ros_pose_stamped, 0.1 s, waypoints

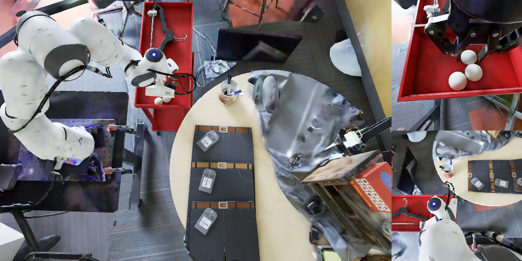R 395 310 -11, 1 -2 -100, 99 -10 1, 55. Camera 559 -212 1197, 0 24 -97, 100 0 0
pose: {position: {x: 0.3954, y: 0.3104, z: -0.0113}, orientation: {x: 0.742, y: 0.670, z: -0.002, w: 0.008}}
gripper: {position: 0.0547}

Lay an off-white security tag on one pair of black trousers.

pose: {position: {x: 0.3971, y: 0.3137, z: -0.0175}, orientation: {x: 0.748, y: 0.663, z: -0.002, w: -0.001}}
gripper: {position: 0.0544}
